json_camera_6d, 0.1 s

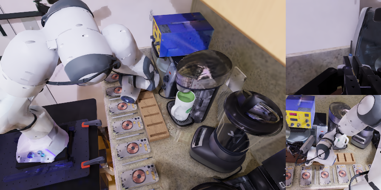R -1 -226 1044, 20 -74 64, 98 15 -14, 8. Camera 749, 0 -66 -75
{"arm": {"position": [-0.001, -0.226, 1.044], "rotation": [-0.012, -0.657, -0.753, 0.979, 0.146, -0.143], "gripper": 0.008}}

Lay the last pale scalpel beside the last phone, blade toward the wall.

{"arm": {"position": [-0.005, -0.244, 1.020], "rotation": [0.000, -0.660, -0.751, 0.980, 0.148, -0.130], "gripper": 0.000}}
